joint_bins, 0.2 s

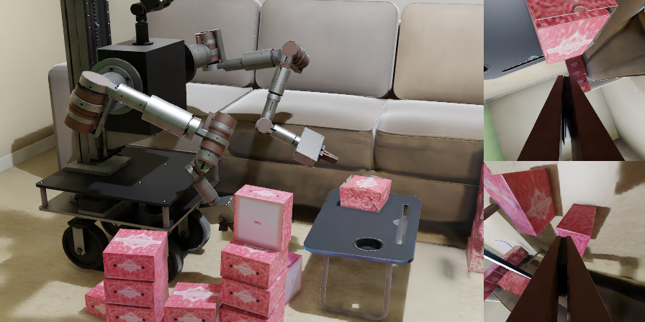R joints -25 95 -27 -89 25 65 -124, 312 -41 221, 44 33 -83, -89 28 -36, 0. L joints -11 80 62 -110 -28 83 46, 583 242 423, 89 17 -42, -1 94 35, 0. Camera 944 -1739 1142, -32 88 -34, 94 34 0

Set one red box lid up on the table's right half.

128 128 128 128 128 128 128 0 129 131 135 125 139 127 132 0
